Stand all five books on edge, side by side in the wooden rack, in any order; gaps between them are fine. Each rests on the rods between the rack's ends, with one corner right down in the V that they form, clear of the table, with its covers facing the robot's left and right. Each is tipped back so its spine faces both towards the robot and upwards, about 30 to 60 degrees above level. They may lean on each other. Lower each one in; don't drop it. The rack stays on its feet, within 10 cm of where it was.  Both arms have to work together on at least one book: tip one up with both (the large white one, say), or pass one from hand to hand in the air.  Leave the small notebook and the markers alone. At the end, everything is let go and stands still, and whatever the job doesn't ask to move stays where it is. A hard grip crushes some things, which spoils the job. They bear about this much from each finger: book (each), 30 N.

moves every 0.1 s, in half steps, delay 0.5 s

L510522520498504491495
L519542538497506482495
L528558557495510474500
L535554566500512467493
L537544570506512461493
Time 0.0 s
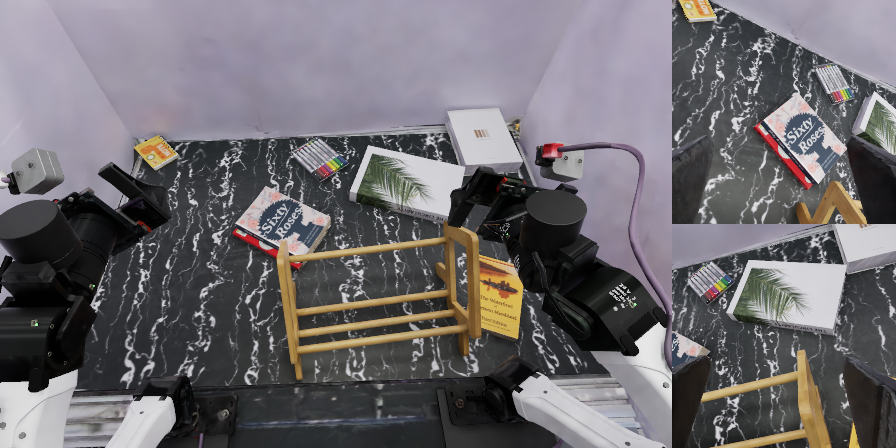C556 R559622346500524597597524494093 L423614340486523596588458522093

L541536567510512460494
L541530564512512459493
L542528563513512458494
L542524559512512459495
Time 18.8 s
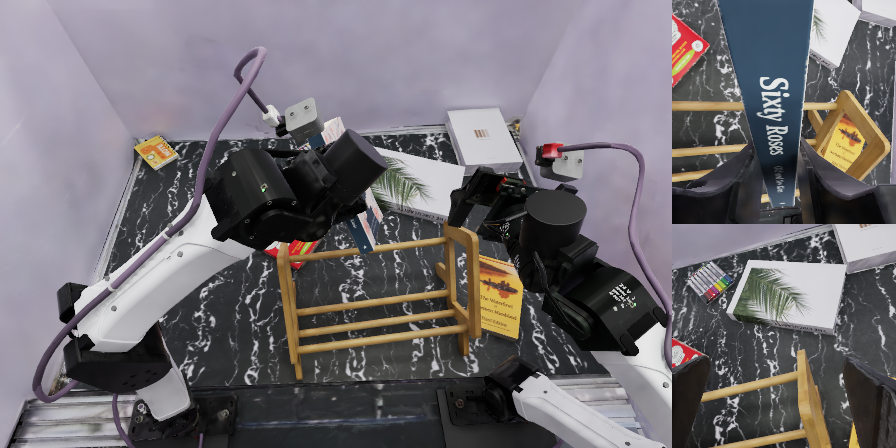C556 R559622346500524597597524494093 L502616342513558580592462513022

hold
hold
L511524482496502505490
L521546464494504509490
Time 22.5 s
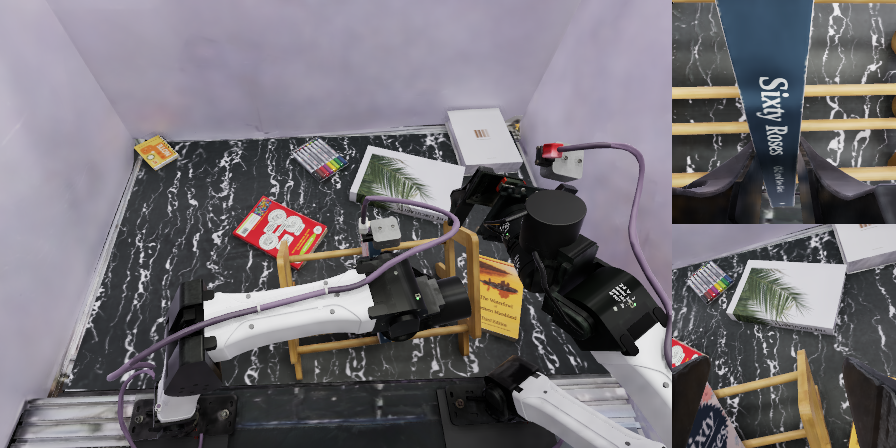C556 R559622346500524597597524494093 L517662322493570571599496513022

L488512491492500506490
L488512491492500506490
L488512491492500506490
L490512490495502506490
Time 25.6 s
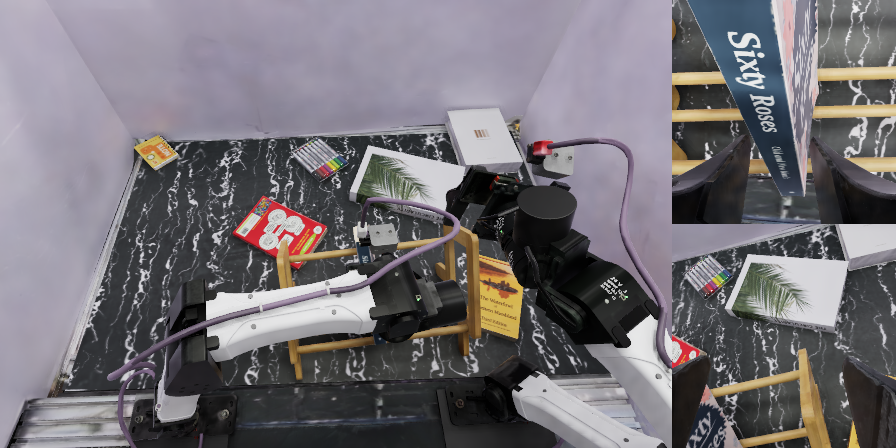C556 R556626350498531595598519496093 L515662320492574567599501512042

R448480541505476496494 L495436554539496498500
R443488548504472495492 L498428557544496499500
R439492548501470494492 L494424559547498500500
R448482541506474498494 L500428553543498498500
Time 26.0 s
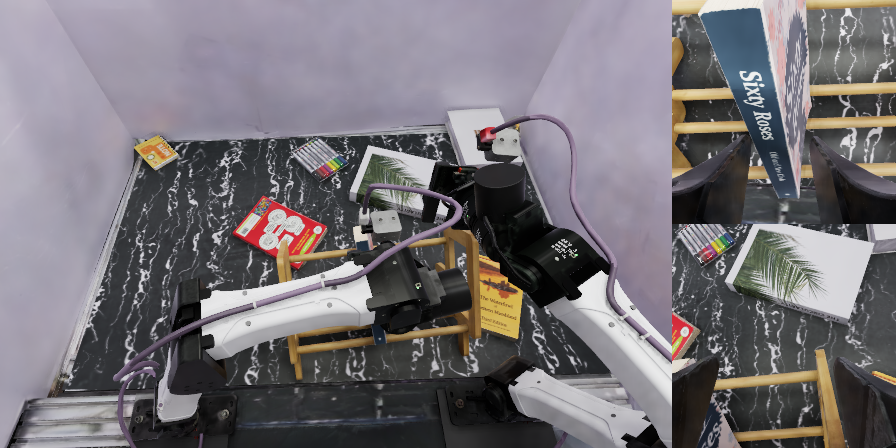C556 R548633357491540591599513505079 L515656323490569572599502511042

R444490545505472496492 L491424562541494492500
R442496546505470496493 L483418573541490484500
R448488544506474498494 L482422569536490481500
R445492546506474498493 L464438575524488472495
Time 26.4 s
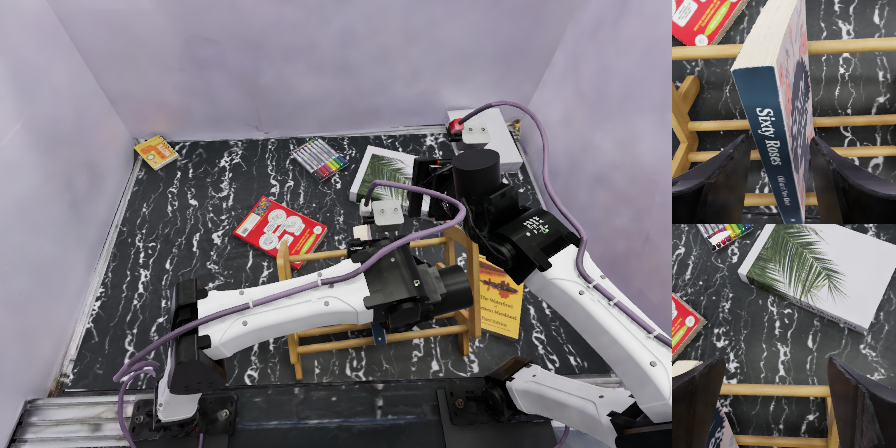C556 R541637363482545588598509516066 L513649329488556582599505511042

R442492543506472498493 L457454575511486462495
R445486544507472500495 L455470574504486459500
R439494548506468498493 L459482576496488451495
R437502550504466499493 L466500571490492447495
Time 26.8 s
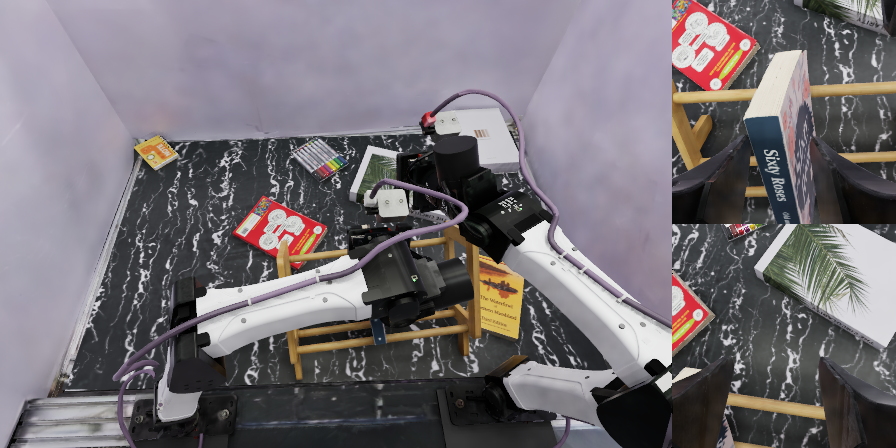C556 R533641369474549583596506527059 L511644337486543589599506513042

R444496542506470501494 L482506553488498451500
R441502544506468501493 L485508556489500446495
R436504545507466500493 L489510556488502441495
R446494541508470501495 L493510548493504448500
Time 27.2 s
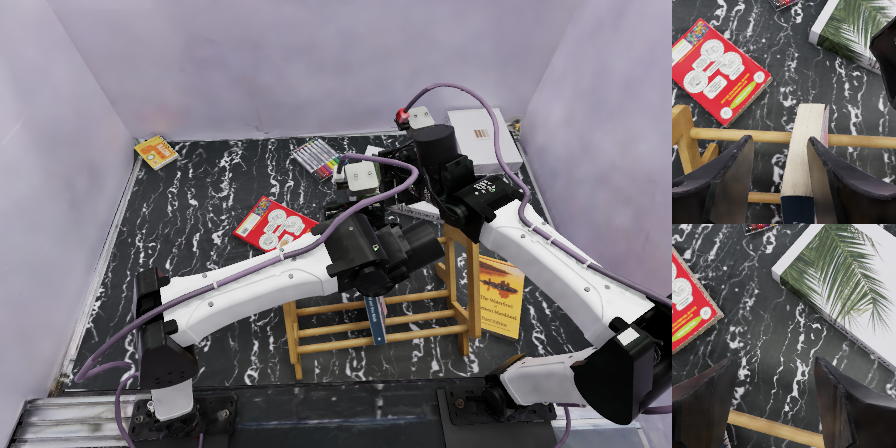C556 R526646375466553578593504537051 L502640348482542589598496521037

R441502542508468501493 L488508551494504445495
R438508541508466501493 L494508552497506440495
R446496538510470503495 L501504544498508444500
R441506542510468503492 L490502550500506443495
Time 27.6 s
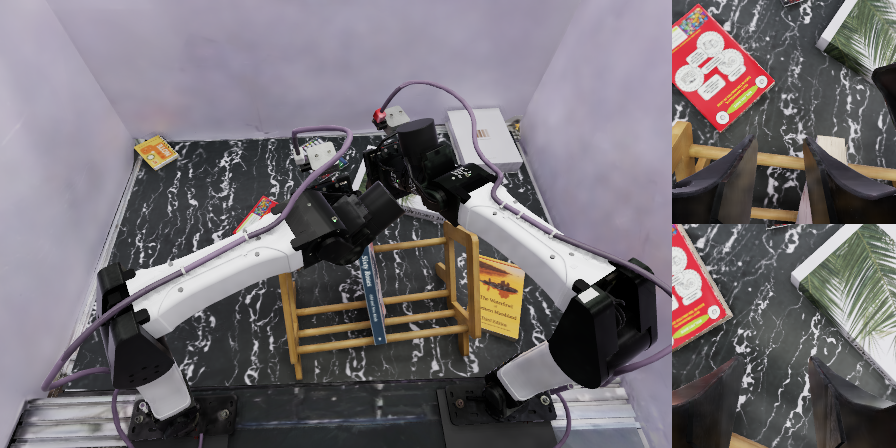C556 R518652380458557570587504549041 L494646356485553584595484527030

R439510538508466504493 L493502550502510439495
R445500536509470506495 L498498541505510444500
R442508536509468506493 L488500544507510442495
R441514532509466506493 L492498543510512440495
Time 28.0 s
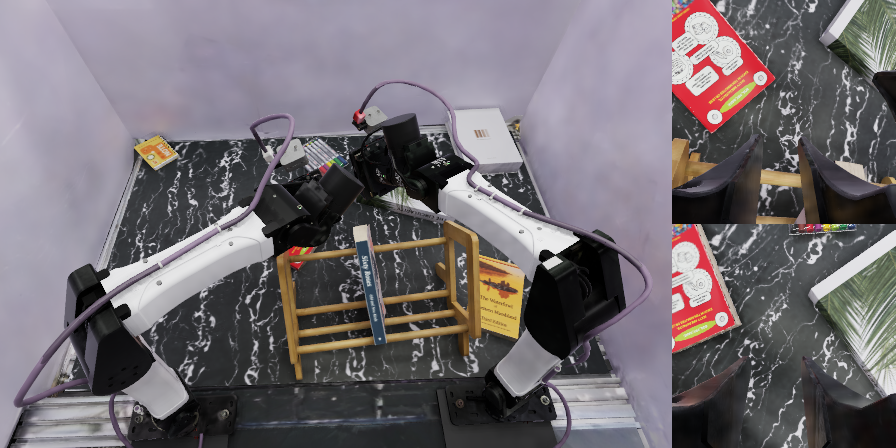C556 R511658386450559563580503560034 L486653362492562578590471533025

R444504532510468507494 L496494538511514444500
R441512532510466507492 L485496536512512443495
R440516527510464507492 L488494534516514441495
R443510528512466509494 L488492527516514445500
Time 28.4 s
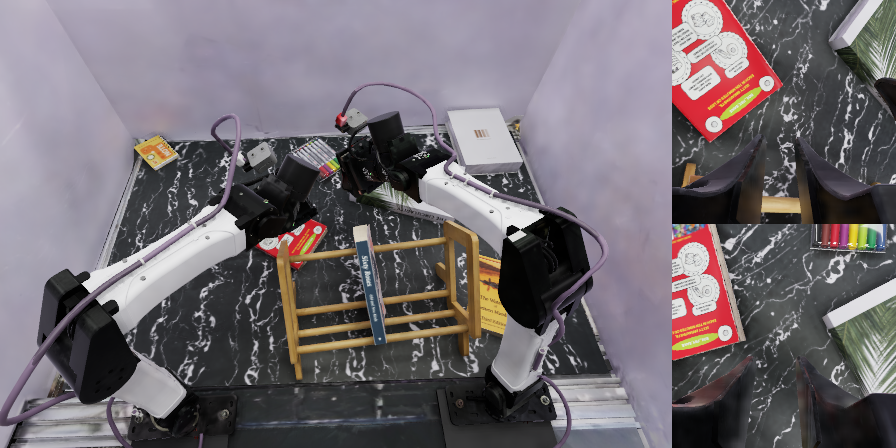C556 R504665390443561556572504569026 L479660368501567574583458537020

R441514524512466509493 L481494524518512444495
R441518522512466509494 L484492519520514443500
R441514522512466509500 L482492513521514444500
R440516520513466510495 L479494506519512446500
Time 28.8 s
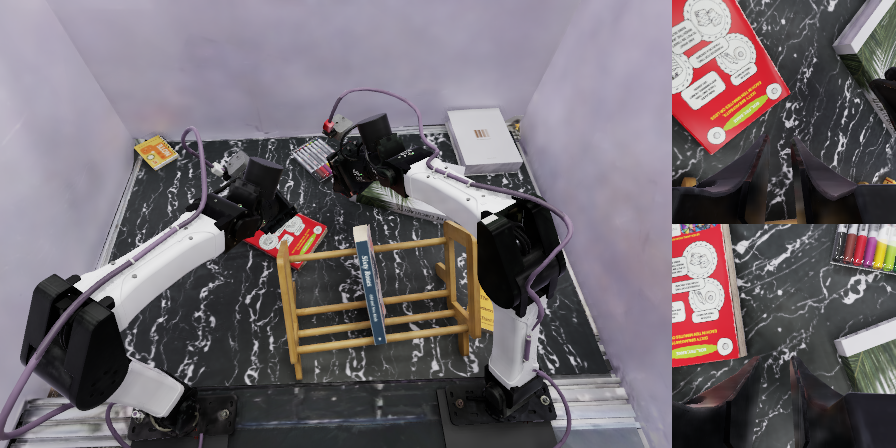C556 R497671394436561548562504578015 L472669370514570571574446539013

R442520516511464512495 L483490500522512446500
R442522513511464512500 L481494494522512446500
R440524510511464512500 L481498484520512447495
R443524508511466512500 L484498482519512448495
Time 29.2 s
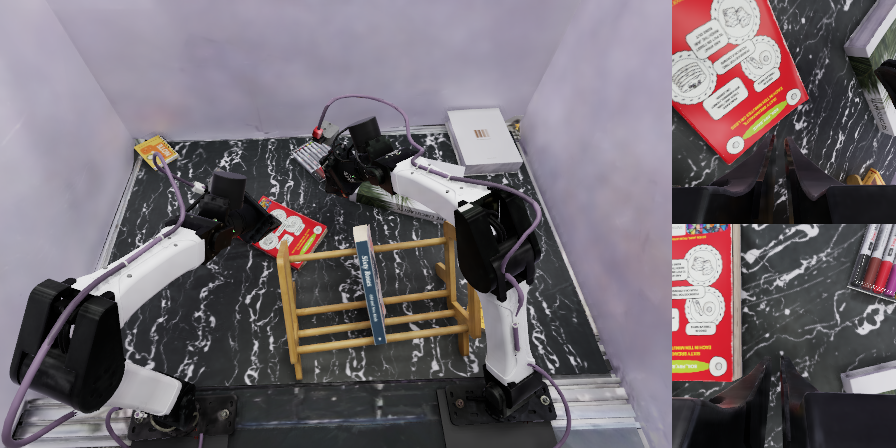C556 R491679398430560540552504585006 L462679370525569568563435543007

R445520504511468512500 L491500482518512454500
R450510500511472512500 L498494487517512460500
R456506498511476512500 L507492492519510468500
R462502496510480510500 L510488500521510474500
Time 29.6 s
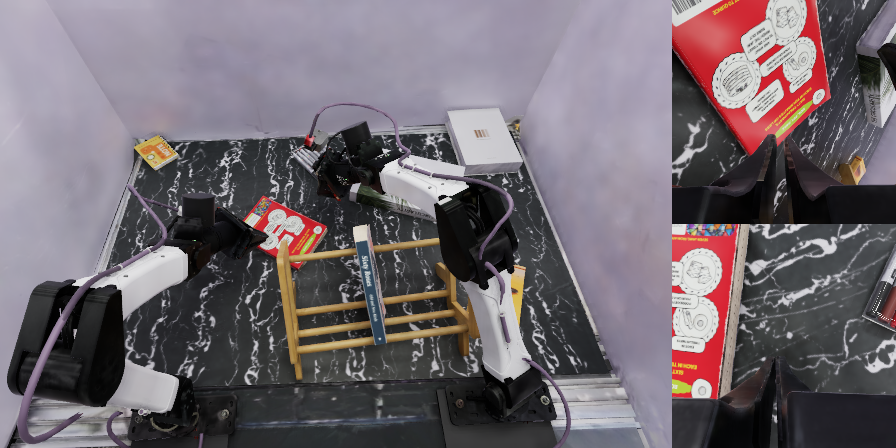C556 R486687401425558531541504591000 L455687367537565567549425545003

R468500497510484510500 L511488502519508478500
R472496499510486510500 L508488504518508481500
R473494498509488508500 L506484505518506484500
R475496496507488510500 L506482505518506484500
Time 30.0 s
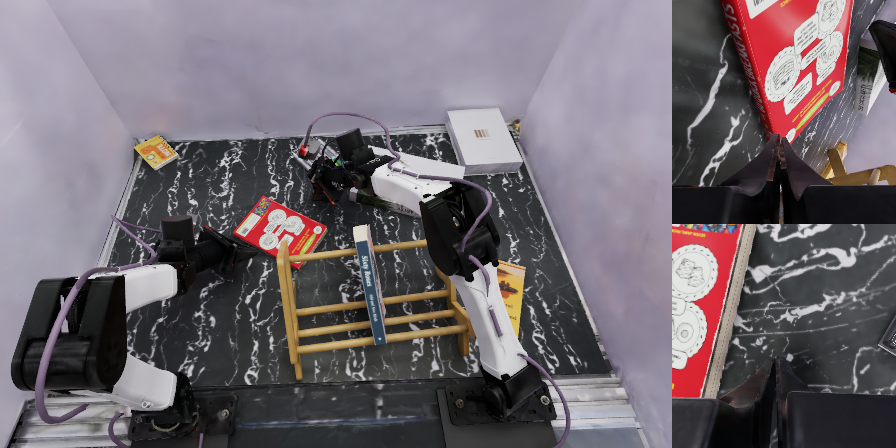C556 R481695402421557525532504594000 L451694362546560566538420546000

R476500495505488506500 L508482504516506485500
R477506492505488506500 L507484502516506485500
R478506491504488505500 L507486502516504485500
R477496492505490506500 L507480502515504486500
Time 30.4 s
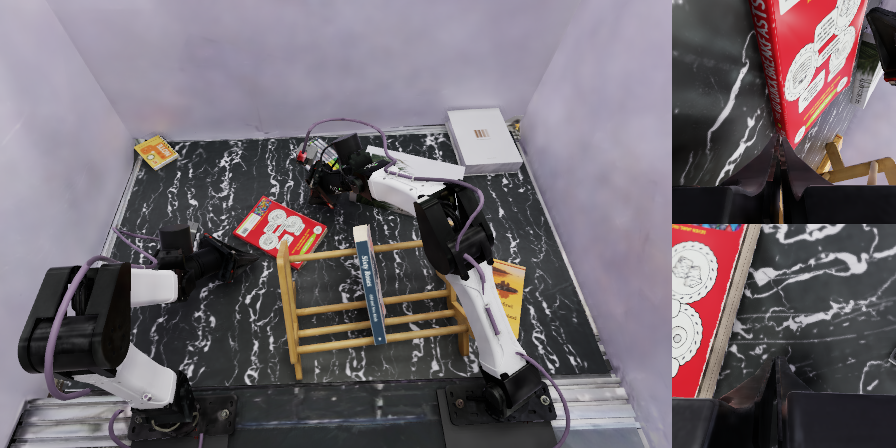C556 R480697402420555524530502595000 L451697361550557565535418546000

R478490491505490506500 L508474504516504488500
R480486493505490506500 L508466507517504490500
R481488492503490508500 L508466507517506490500
R481488492503490508500 L508468507516506488500
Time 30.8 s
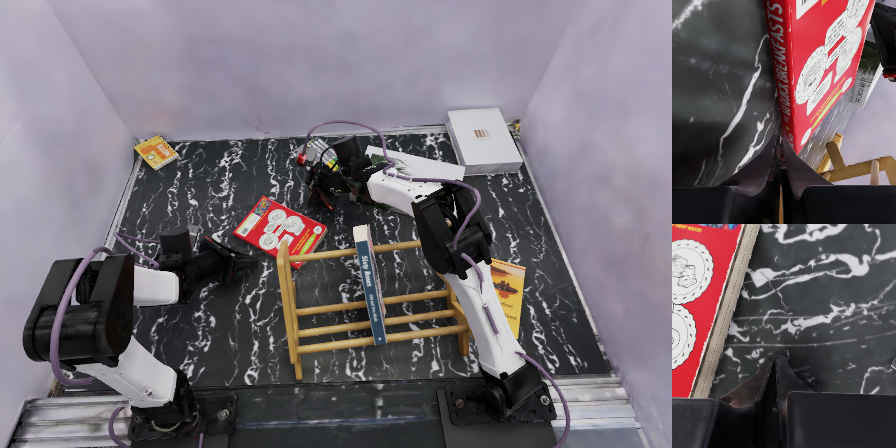C556 R480700403420555523529502596000 L450700361551556565533417545000

R481488492502492506500 L509468506514506489500
R484492492504492505500 L506472505513504490500
R488494494502494503500 L506478505512504493500
R493494498 L504482505509502496500
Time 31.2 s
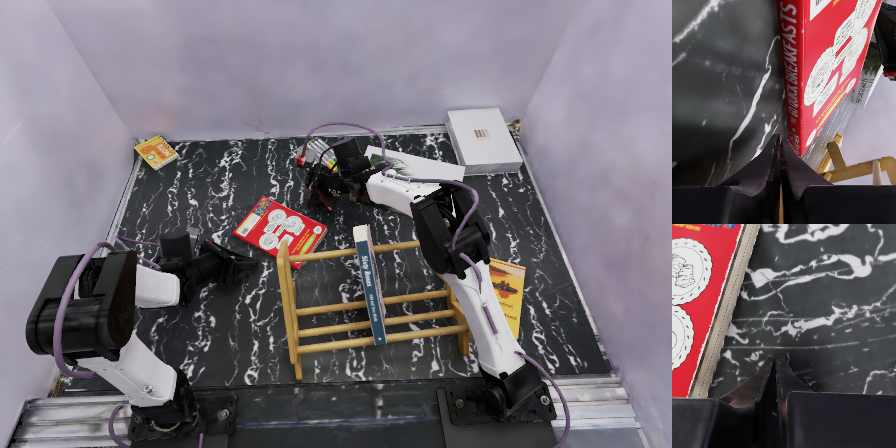C556 R479700403419554523528502596000 L450701360551556566533417545000

L500486507509500498500
R501498504 L499492506
R501498504 L498496504
R502498506
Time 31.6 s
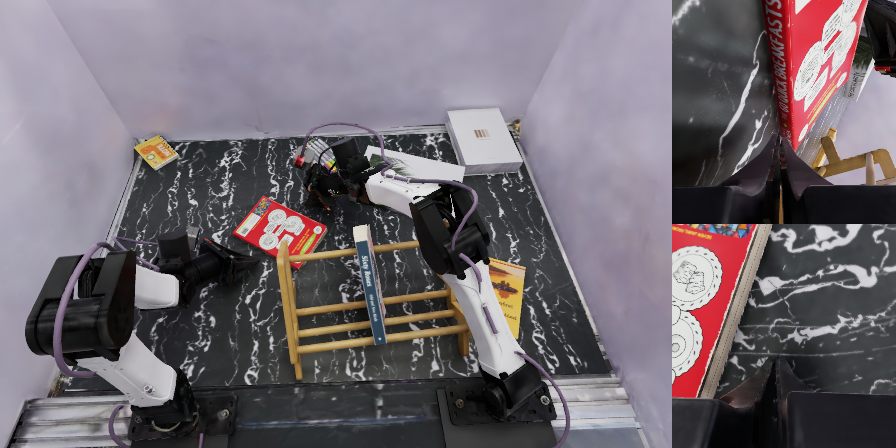C556 R477699401417552521525501597000 L451699360555551566530414542000

R502498503
R502498503
R504500502
hold
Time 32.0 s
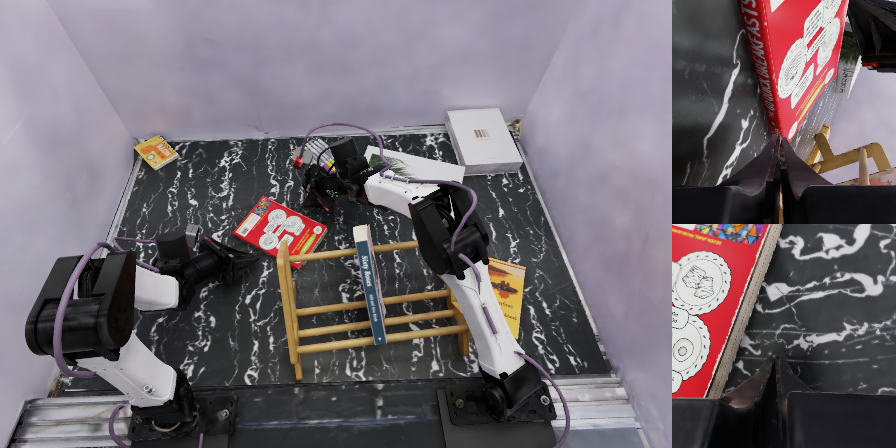C556 R476699401417552520524501597000 L452697361556548568529412538000

hold
R496506498 L499518498
R490512493 L498534497
R486518488 L498550497497498502500
R484526485500500500500 L496562495
R486530481 L498544501
R489534478 L500522510
R495536476495502496500 L503506518505498504500
